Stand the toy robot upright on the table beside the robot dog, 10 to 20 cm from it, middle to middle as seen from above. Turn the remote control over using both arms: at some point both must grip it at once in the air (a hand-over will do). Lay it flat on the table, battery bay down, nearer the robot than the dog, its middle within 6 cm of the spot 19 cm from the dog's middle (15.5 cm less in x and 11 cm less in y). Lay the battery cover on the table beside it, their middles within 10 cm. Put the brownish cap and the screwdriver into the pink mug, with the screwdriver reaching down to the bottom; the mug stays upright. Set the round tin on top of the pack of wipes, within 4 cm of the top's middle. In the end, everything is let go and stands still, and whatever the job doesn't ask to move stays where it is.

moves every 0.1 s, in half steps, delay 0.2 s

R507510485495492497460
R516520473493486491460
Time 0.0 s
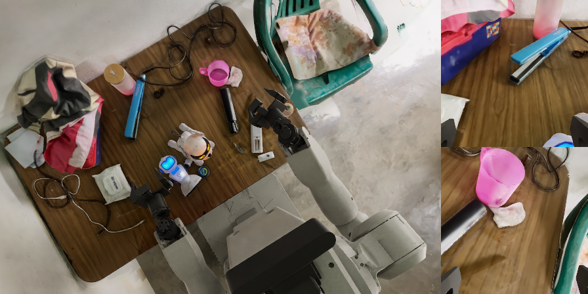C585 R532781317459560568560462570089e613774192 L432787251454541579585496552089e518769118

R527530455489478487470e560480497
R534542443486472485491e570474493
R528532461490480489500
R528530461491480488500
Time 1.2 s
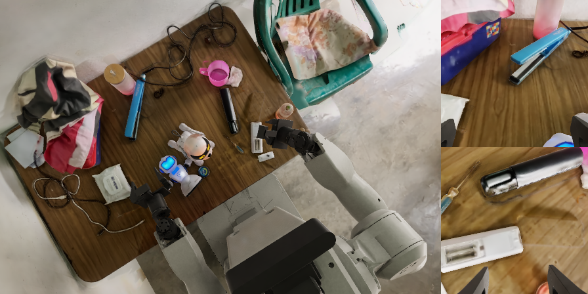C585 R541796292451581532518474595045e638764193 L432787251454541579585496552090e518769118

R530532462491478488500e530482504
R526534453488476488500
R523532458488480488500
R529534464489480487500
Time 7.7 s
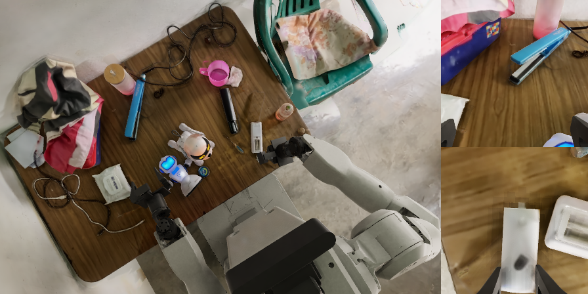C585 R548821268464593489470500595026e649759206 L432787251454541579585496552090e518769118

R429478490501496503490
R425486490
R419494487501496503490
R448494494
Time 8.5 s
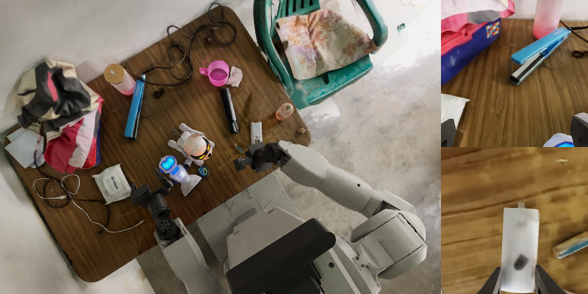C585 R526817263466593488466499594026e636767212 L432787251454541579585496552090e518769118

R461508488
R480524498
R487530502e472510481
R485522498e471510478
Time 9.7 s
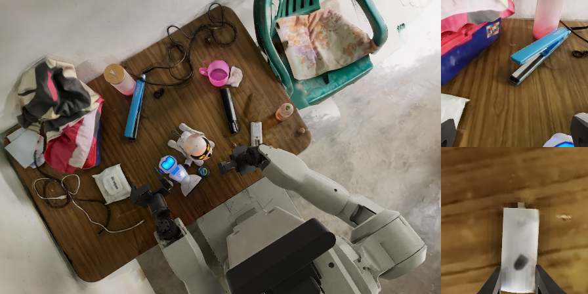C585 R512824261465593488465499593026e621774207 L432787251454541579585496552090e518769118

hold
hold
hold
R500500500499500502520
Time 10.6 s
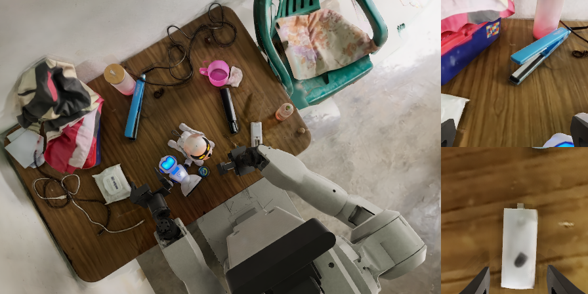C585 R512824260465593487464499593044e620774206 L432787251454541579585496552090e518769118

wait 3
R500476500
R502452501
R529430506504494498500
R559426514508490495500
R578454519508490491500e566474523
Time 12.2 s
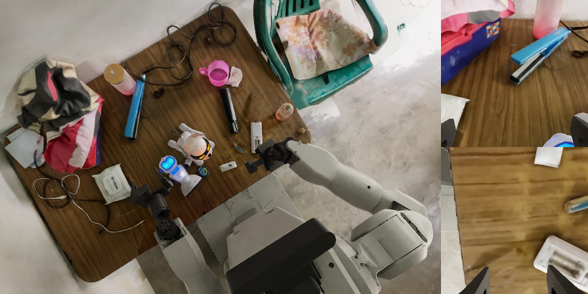C585 R540810265476597490452498588044e645762214 L432787251454541579585496552090e518769118

R576492536507488488500
R569494537505488491500
R562494537504488493500
R562496540505488491500e547450542
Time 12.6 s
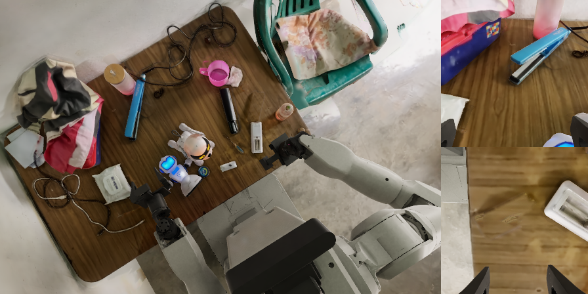C585 R555809271484598493444497583044e657753221 L432787251454541579585496552090e518769118

R560496543506490490500e544448547
R564494553506490490500
R559494557506490490500
R555496549505490491500
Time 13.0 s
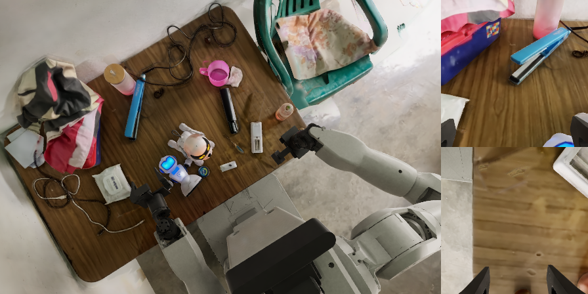C585 R566807279489599495438497579044e664745227 L432787251454541579585496552090e518769118

R548498540502490492500
R536498529501492494500e520468526
R526510523503494495500e513478522
R519518519503494495500
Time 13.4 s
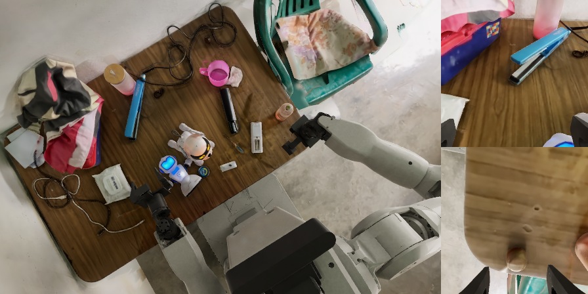C585 R575807288494600497433498574044e669739232 L432787251454541579585496552090e518769118

R517524515503494495500
R513520510502496497500
R509514512502496497500
R509512512
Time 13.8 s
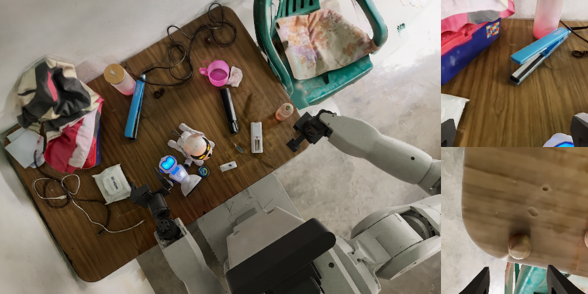C585 R579810290497600498430499572044e670735235 L432787251454541579585496552090e518769118

R505508515503498499500
R504510512503496499500
R507512511
R507508509
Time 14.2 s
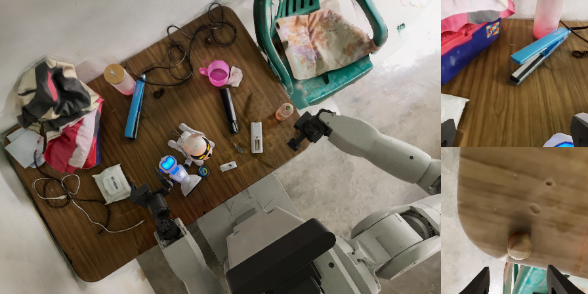C585 R581812292498600499429499571044e670736235 L432787251454541579585496552090e518769118

R503500507
R500498504
R498498503
R500498504
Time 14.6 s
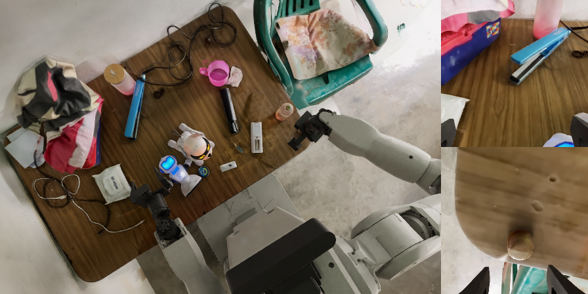C585 R581814293499600500428499570044e670736235 L432787251454541579585496552090e518769118

R500498504
hold
R499508502
R500514504
R501524503
R500528500
R500526500
R498516499
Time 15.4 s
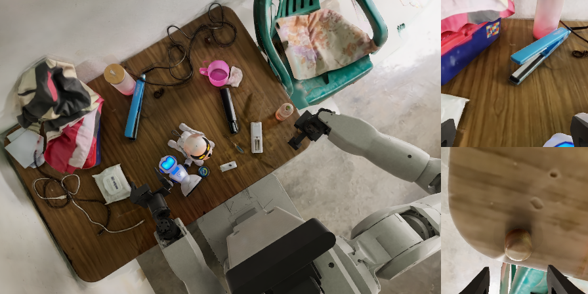C585 R582816294499600501428499569044e670736236 L432787251454541579585496552090e518769118

R500512500
R499512502
R498516499
R498518499
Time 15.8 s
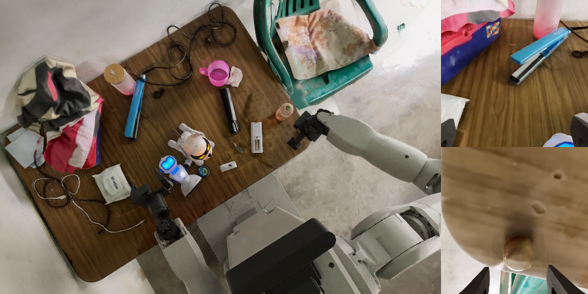C585 R582819294499600501428499569044e669738235 L432787251454541579585496552090e518769118

R498518499
R500510500
R498504499
hold
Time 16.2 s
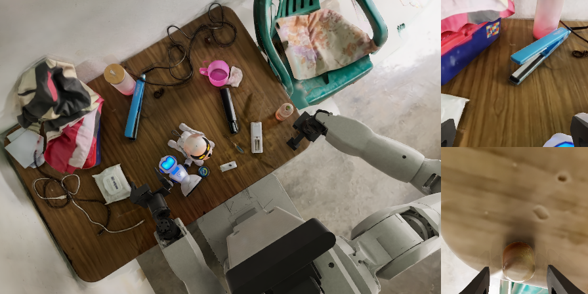C585 R582822294499600501428499569044e668739235 L432787251454541579585496552090e518769118

hold
R498502499501500498460
R498502499501500498460
R499502497500500500470
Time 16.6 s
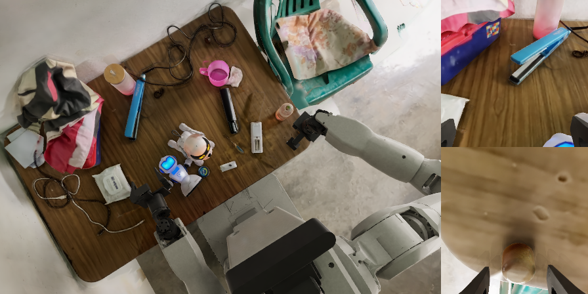C585 R582822294499600501428499569037e668739235 L432787251454541579585496552090e518769118

R501500498500500500478
R501500498498500499478
R500500500498500499478
hold
hold
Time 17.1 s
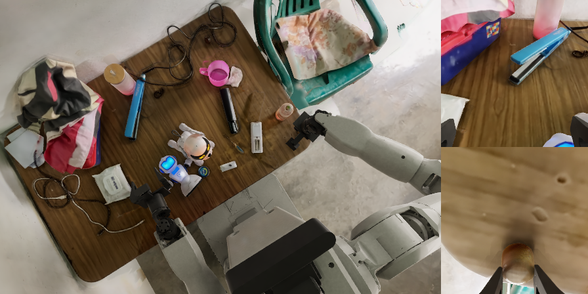C585 R582822294500600501428499569023e668739235 L432787251454541579585496552090e518769118

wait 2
R500476500
R501450498
R498414499
R499392502
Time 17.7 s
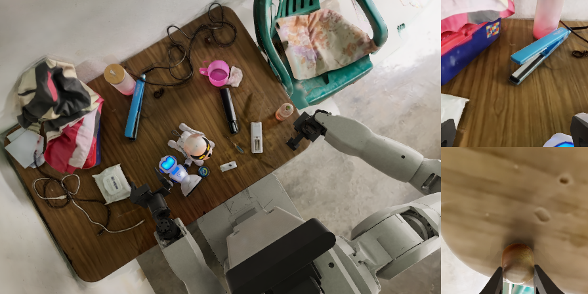C585 R582822294500600500428500569023e668739235 L432787251454541579585496552090e518769118

R486388501
R471392499
R442406503
R422412514e473490588
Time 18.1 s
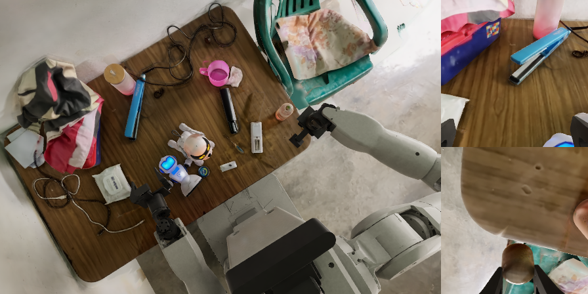C585 R580801295501600500428501570024e671732240 L432787251454541579585496552090e518769118

R410430521e462496598
R409440520e451502601
R402440527e439510601
R419452522e452500588
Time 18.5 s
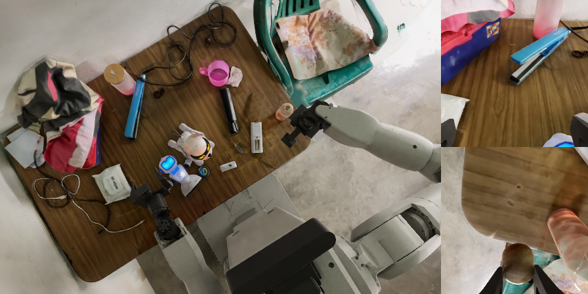C585 R570790294500600499428501570024e668732249 L432787251454541579585496552090e518769118

R409456520e439508589
R401456525e427516591
R389456529e413524595
R407464526e428510585
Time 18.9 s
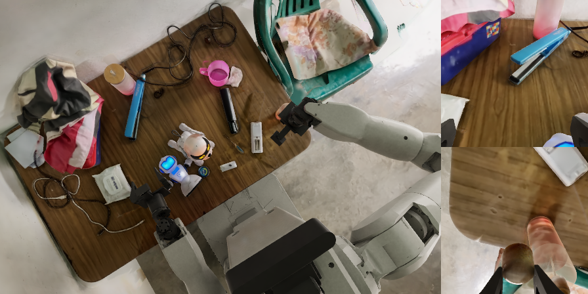C585 R562786295500600499428501569024e663733258 L432787251454541579585496552090e518769118

R399464533e416514589
R388466535e403518591
R378464544e392520594
R397468539e412506585
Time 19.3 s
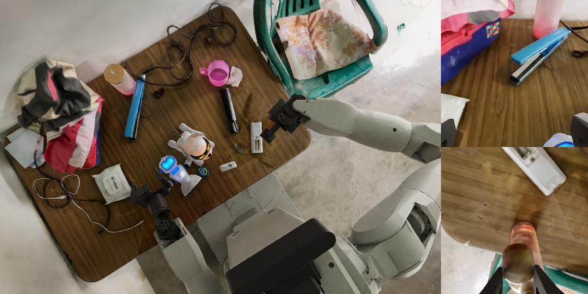C585 R552783297501600499427501569024e655735267 L432787251454541579585496552090e518769118

R392472547e404504587
R389474557e399502586
R385478564e390502586
R404480554e414490574
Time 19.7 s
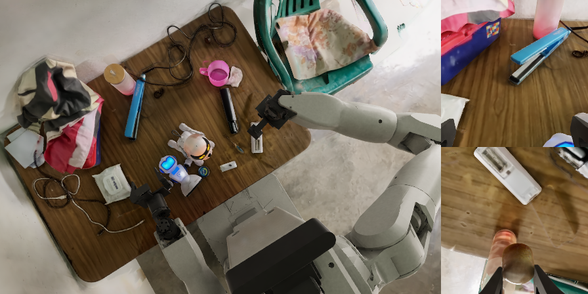C585 R541781300501600499427501569024e646736276 L432787251454541579585496552090e518769118

R406486563e413488571
R409490569e412486569
R409492578e413486564
R432492559e439480552
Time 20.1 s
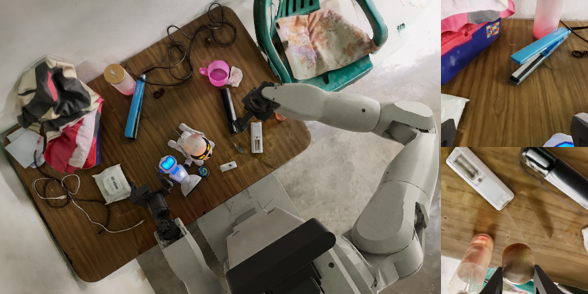C585 R530780307501600499427501569024e635736285 L432787251454541579585496552090e518769118

R440496562e445480544
R449500565
R452506572
R470504543
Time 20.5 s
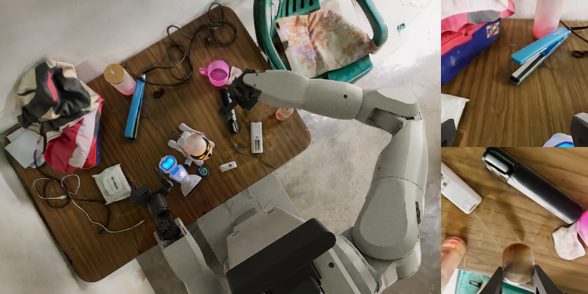C585 R518781317501600500428501569024e623734293 L432787251454541579585496552090e518769118

R468508537e472478527
R467514548e467472532
R462514575
R474496563505502503490
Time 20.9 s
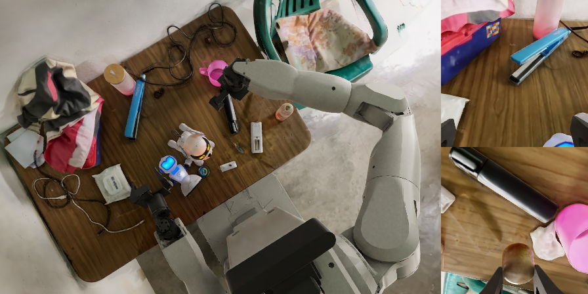C585 R512784324501600498427502568024e615733297 L432787251454541579585496552090e518769118

R469498547
R467512543e458486519
R465522551e450484521
R473508542
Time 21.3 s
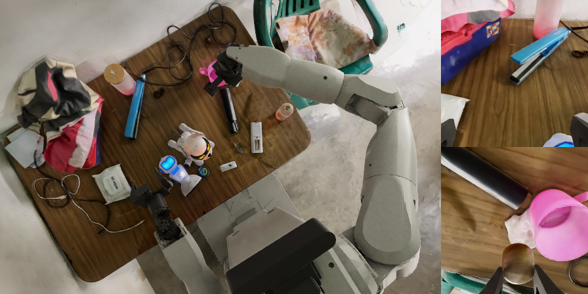C585 R507786337500600501428499569024e609730301 L432787251454541579585496552090e518769118

R474498540
R480510530
R487518522
R488516516e480488509
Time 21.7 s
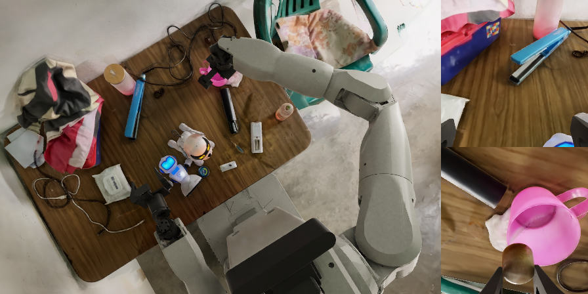C585 R503789345500600501428500569024e602729303 L432787251454541579585496552090e518769118

R488512512e486486512
R492504516
R490500520
R488502516
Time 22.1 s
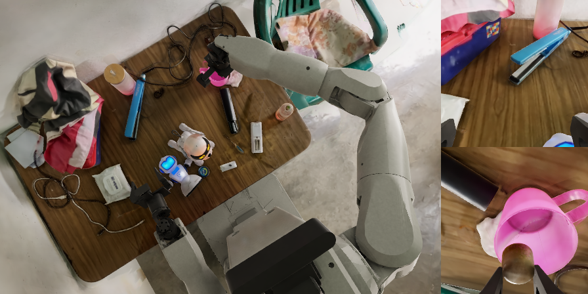C585 R501794347501600500427501569024e599728304 L432787251454541579585496552090e518769118

R489508510
R491506507
R495502504
R498498503e499490506
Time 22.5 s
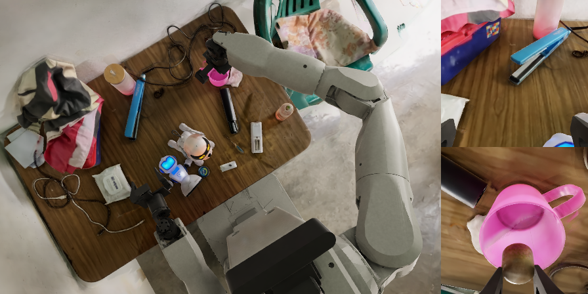C585 R500794350501600501428500569024e597728304 L432787251454541579585496552090e518769118

R498498503e499490506
R500494504
hold
hold
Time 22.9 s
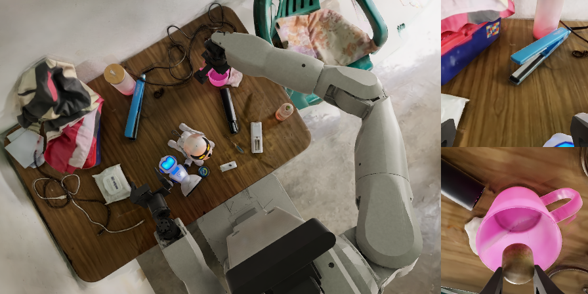C585 R499794350500600501427500569024e596727305 L432787251454541579585496552090e518769118

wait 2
R499512497
R501524498
R503542495
R507558492
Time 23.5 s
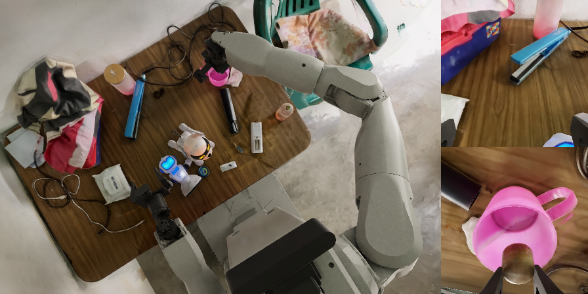C585 R498794350499600501427499569024e596727305 L432787251454541579585496552090e518769118

R504564489
R503556488
R500542493
R499522497
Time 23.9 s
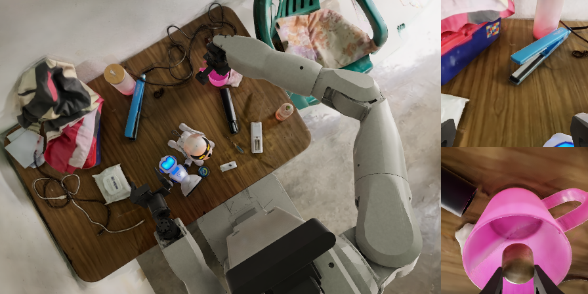C585 R499803351499600501428499569024e595730303 L432787251454541579585496552090e518769118

R501518498
R501518498
R501522498
R502522497
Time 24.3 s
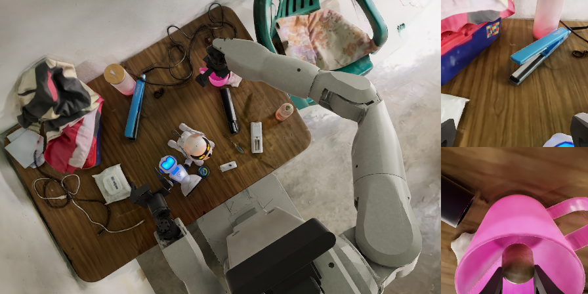C585 R499807350499600501428499569024e594732302 L432787251454541579585496552090e518769118

R502522497
R501520498
R502520497
R502514497
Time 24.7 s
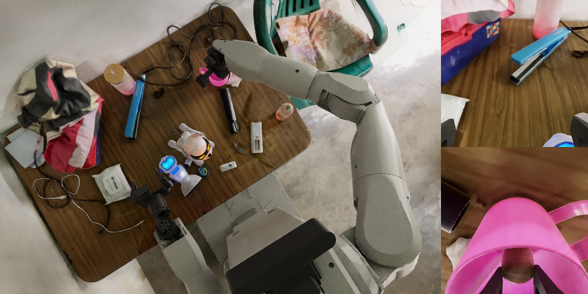C585 R499810350499600501428499569024e593733302 L432787251454541579585496552090e518769118

R500508496
R501504498
R501504498
R501504498
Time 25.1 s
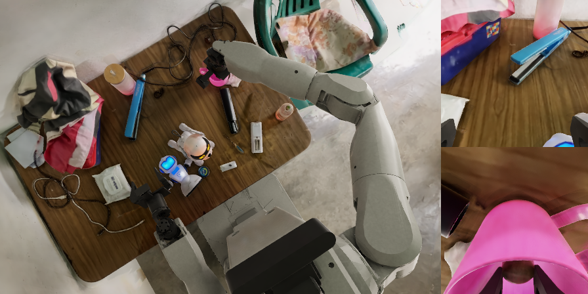C585 R499812350499600501428499569024e593734301 L432787251454541579585496552090e518769118

R501504498
R501504498
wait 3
R500500500500500500514
R500500500500500500510
R500500500500500500508
hold
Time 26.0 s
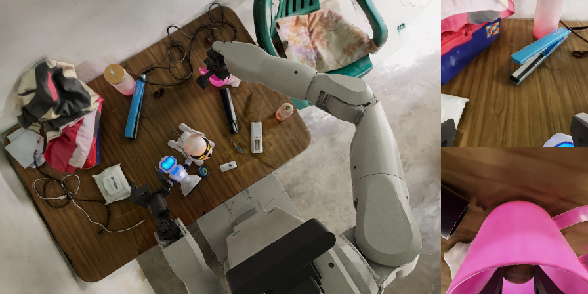C585 R499812350500600501428499569028e593734301 L432787251454541579585496552090e518769118

hold
hold
hold
hold
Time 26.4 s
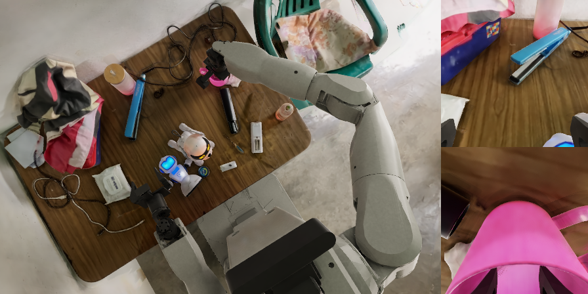C585 R499812350499600501428499569032e593734301 L432787251454541579585496552090e518769118

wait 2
R500476500500500500488
R500450500500500500488
R502410501500502500494
R500382504
R523384497504514509500
R541404478502526515500
